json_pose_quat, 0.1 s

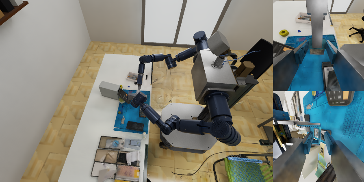R 495 -60 126, 2 74 -67, 0 -67 -74, 26. L 496 -45 124, -2 -76 -65, -100 2 0, 38. Camera 420 710 1197, 7 -59 -80, -99 -12 -1
{"right": {"position": [0.495, -0.060, 0.126], "rotation": [0.406, -0.914, 0.006, -0.010], "gripper": 0.026}, "left": {"position": [0.496, -0.045, 0.124], "rotation": [0.301, 0.634, -0.649, 0.293], "gripper": 0.038}}

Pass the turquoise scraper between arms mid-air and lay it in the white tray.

{"right": {"rotation": [0.406, -0.914, 0.009, -0.012], "gripper": 0.000}, "left": {"gripper": 0.023}}
